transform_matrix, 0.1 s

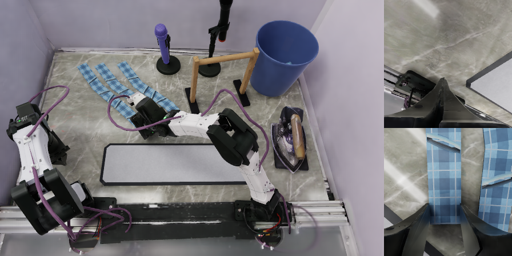R 315 133 20, 47 50 -72, 72 -69 -1, 44. L 134 388 92, 11 11 -99, 69 -72 0, 0. Camera -217 -6 980, 49 -4 -87, 1 -100 6
right matrix: 0.506 0.721 0.473 0.315 0.519 -0.693 0.501 0.133 0.689 -0.008 -0.725 0.020; gripper: 0.044
left matrix: 0.710 0.695 0.113 0.134 0.686 -0.719 0.108 0.388 0.156 0.001 -0.988 0.092; gripper: 0.000

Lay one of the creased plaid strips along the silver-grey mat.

right matrix: 0.401 0.794 0.457 0.305 0.463 -0.606 0.647 0.151 0.790 -0.048 -0.611 0.094; gripper: 0.028
left matrix: 0.710 0.695 0.111 0.134 0.687 -0.719 0.107 0.388 0.155 0.000 -0.988 0.092
